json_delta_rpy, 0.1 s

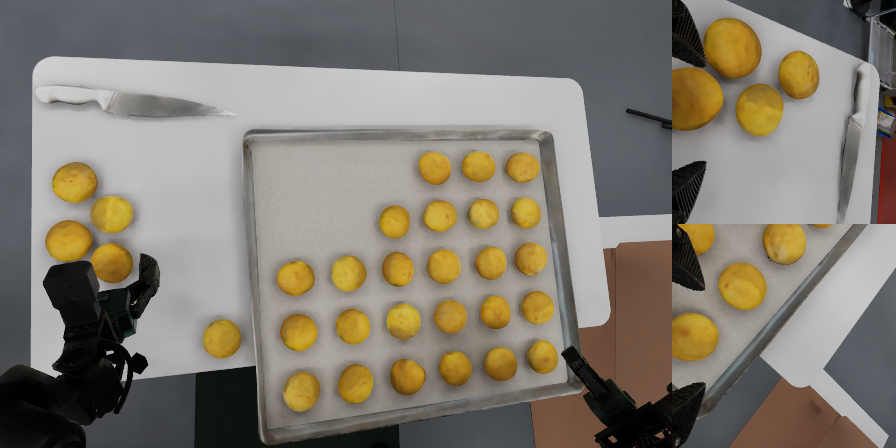R 267 -459 123, 35 -35 -87, -71 -71 0, 83. L 482 393 59, 63 10 -77, 17 -99 0, 83. Camera 449 196 857, 11 -23 -97, -2 -97 23

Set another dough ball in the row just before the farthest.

{"left": {"position": {"x": -0.3, "y": 2.1, "z": 0.0}, "rotation": {"roll": 0.0, "pitch": 0.1, "yaw": 0.3}, "grip": 0.87}}
